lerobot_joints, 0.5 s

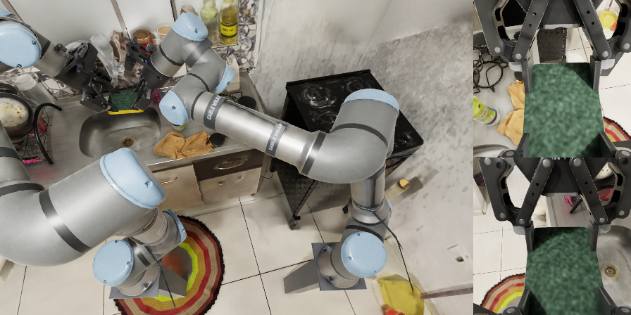R joints -31 -116 -66 -52 113 -27, 441 315 456, -5 67 -74, 100 6 -1, 65. L joints -53 -83 -87 -118 64 128, 437 370 455, 4 -53 -85, -100 -6 -1, 66. Camera -128 30 1039, 52 -3 -85, -3 -100 2
{"right_j1.pos": -31.0, "right_j2.pos": -116.0, "right_j3.pos": -65.8, "right_j4.pos": -51.8, "right_j5.pos": 112.6, "right_j6.pos": -27.3, "right_grip.pos": 75, "left_j1.pos": -53.4, "left_j2.pos": -83.5, "left_j3.pos": -87.3, "left_j4.pos": -117.8, "left_j5.pos": 63.6, "left_j6.pos": 127.6, "left_grip.pos": 75}

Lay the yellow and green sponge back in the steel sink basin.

{"right_j1.pos": -31.0, "right_j2.pos": -115.8, "right_j3.pos": -65.9, "right_j4.pos": -51.8, "right_j5.pos": 112.3, "right_j6.pos": -27.5, "right_grip.pos": 100, "left_j1.pos": -53.4, "left_j2.pos": -83.5, "left_j3.pos": -87.3, "left_j4.pos": -117.7, "left_j5.pos": 63.7, "left_j6.pos": 127.5, "left_grip.pos": 29}
